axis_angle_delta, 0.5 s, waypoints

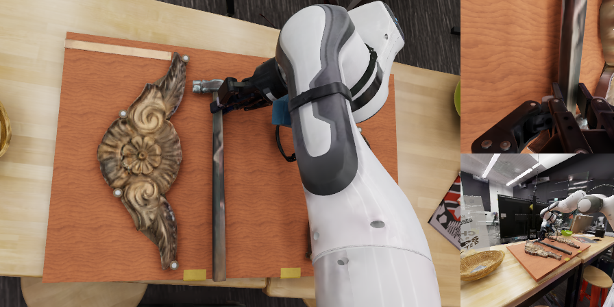R 628 38 59, -17 58 -80, 3 81 58, 23. Camera 449 193 732, 12 -24 -96, -5 -97 24

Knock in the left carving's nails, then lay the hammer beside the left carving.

position: 1.4 -0.1 -0.2; rotation: 0.38 -0.39 -0.84 3.8; gripper: 0.0
